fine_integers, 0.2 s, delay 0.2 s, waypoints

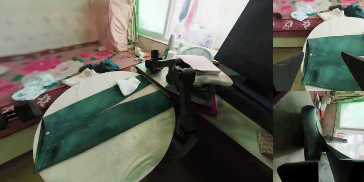R 567 -550 173, 69 -62 -37, 28 -24 93, 7. L 356 307 271, 75 0 -66, 1 -100 0, 86. Camera -19 23 561, 61 -38 -69, -53 -85 0
56707,-55010,17308,18155,8197,5425,714,35595,30745,27117,-28642,-85,-12902,8600

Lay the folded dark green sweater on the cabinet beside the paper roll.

57553,-55542,12308,20210,8482,4528,0,35593,30749,27163,-28629,-86,-12923,8600
